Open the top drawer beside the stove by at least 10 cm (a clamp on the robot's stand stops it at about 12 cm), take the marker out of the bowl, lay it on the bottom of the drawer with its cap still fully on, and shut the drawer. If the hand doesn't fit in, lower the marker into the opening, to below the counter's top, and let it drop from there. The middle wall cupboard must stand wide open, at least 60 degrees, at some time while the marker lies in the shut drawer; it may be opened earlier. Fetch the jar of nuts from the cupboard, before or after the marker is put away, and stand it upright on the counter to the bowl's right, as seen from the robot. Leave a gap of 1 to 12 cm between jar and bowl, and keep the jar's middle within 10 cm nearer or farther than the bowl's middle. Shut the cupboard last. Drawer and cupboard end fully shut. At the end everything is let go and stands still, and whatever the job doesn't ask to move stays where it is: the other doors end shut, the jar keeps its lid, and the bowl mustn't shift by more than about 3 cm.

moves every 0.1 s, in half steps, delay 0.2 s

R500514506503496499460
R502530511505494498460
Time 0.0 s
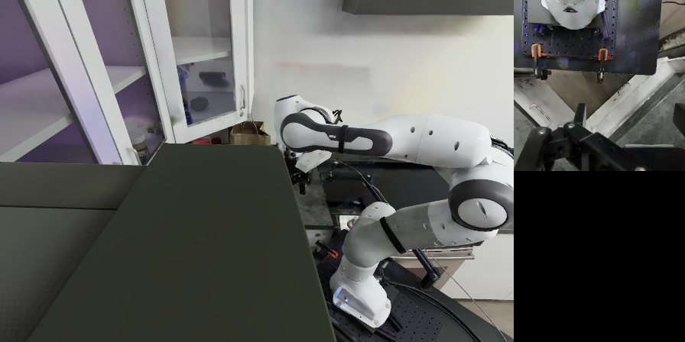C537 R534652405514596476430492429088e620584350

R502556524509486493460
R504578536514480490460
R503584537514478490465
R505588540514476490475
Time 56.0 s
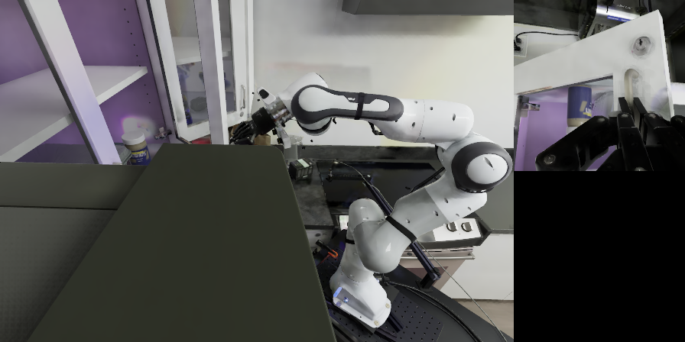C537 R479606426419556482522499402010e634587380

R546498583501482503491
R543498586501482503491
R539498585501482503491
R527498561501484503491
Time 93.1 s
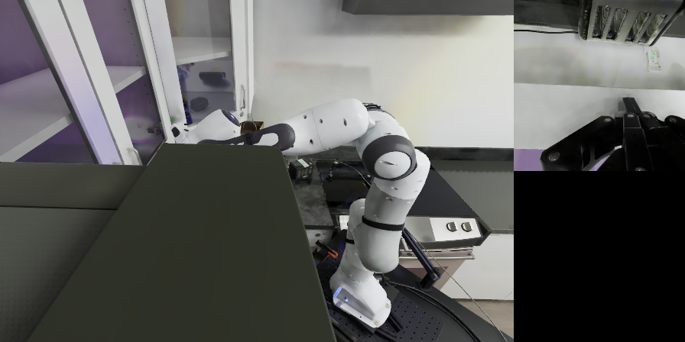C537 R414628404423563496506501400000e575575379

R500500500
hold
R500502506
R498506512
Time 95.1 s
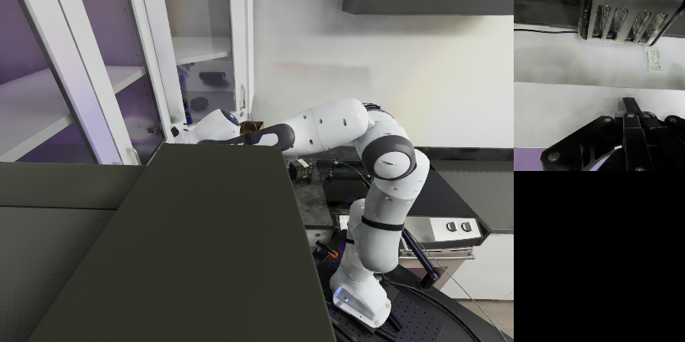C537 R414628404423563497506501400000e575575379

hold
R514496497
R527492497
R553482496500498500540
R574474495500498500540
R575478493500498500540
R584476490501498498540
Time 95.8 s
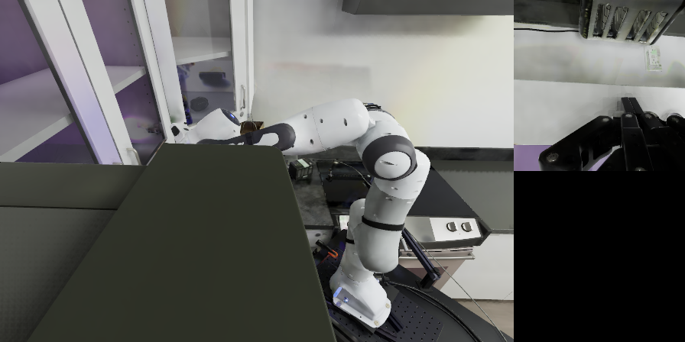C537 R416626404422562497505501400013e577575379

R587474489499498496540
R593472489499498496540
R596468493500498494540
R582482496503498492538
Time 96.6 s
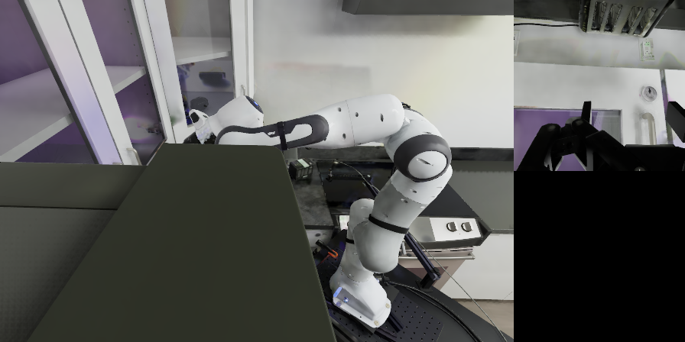C537 R429616403420560496505501400088e592574377

R528518499503498492500
R525512501502498494500
R520506499
R511500498
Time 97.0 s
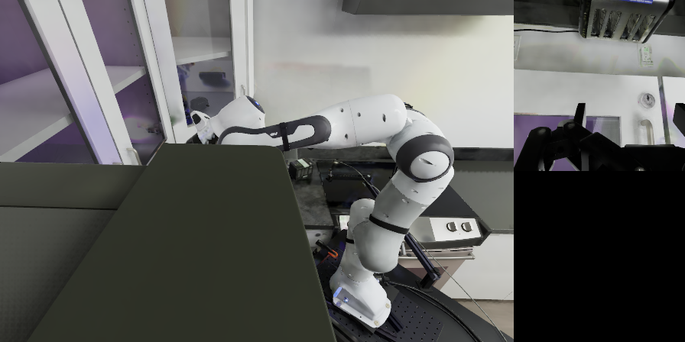C537 R431618403422562496505501400088e594574376

R505498498
hold
R496500499
R494502500
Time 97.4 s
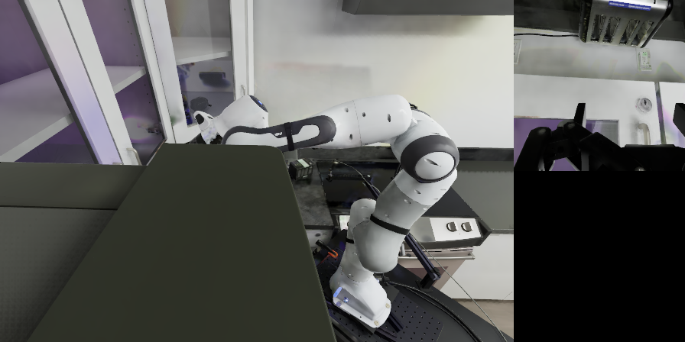C537 R434618403423563496506501400088e596574376

R493500502
R495500502
R495500502
R493500502
R494500500
R494500500
R494498500
R495498502
R495496502
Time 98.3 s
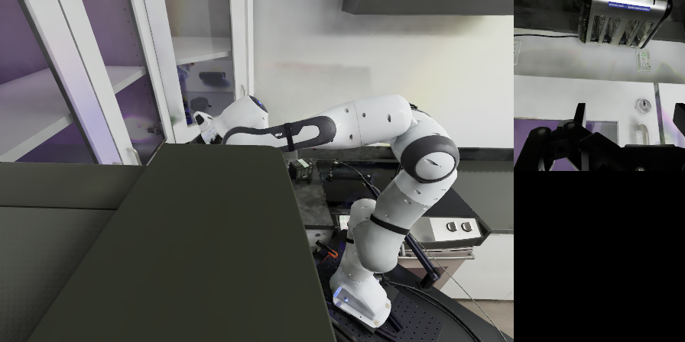C537 R434618402423563496506501400088e596574376

R495496502
R496496501
R497496501
hold
hold
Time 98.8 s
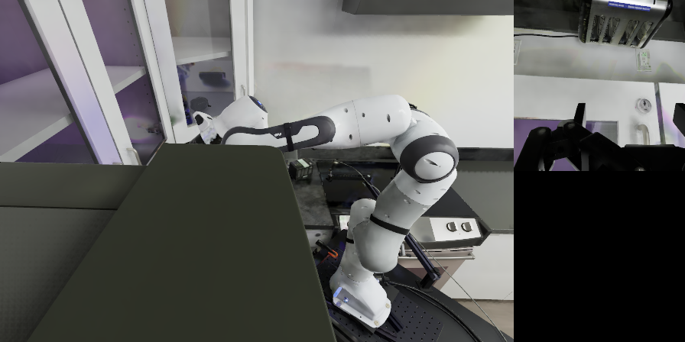C537 R433618403423563496506501400088e595574376

hold
hold
hold
hold
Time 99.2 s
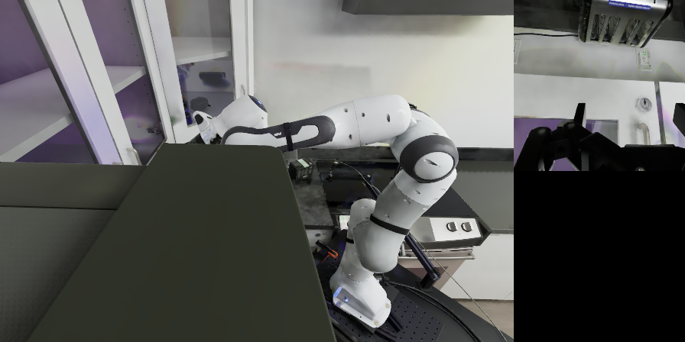C537 R433618403423563496506501400088e595574376

hold
hold
hold
hold
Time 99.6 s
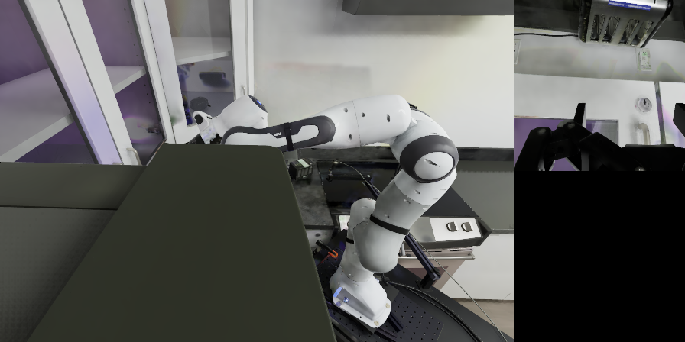C537 R433618403423563496506501400088e595574376

hold
hold
hold
hold
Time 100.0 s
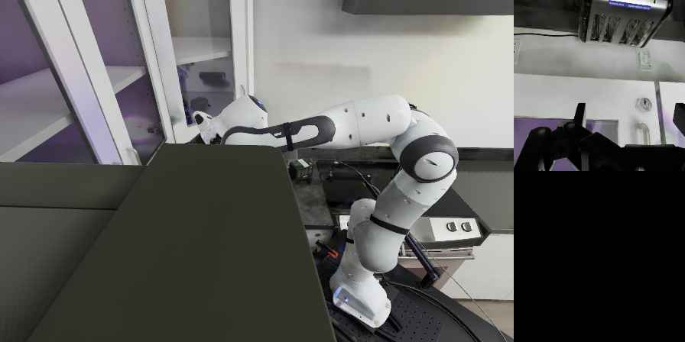C537 R433618403423563496506501400088e595574376

done
